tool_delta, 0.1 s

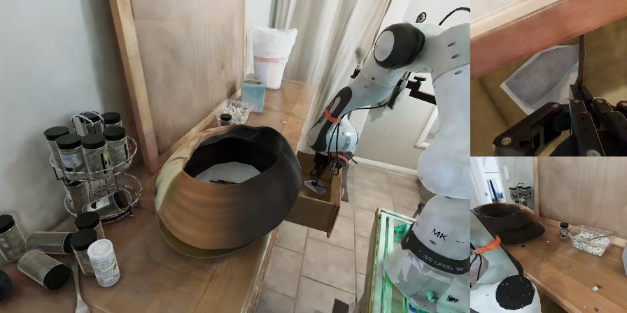R 407 713 949, -2 100 -4, -66 -4 -75, 5. Camera 789, 3 53 85, 100 -6 0

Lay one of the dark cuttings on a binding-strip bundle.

R493489518505499497495
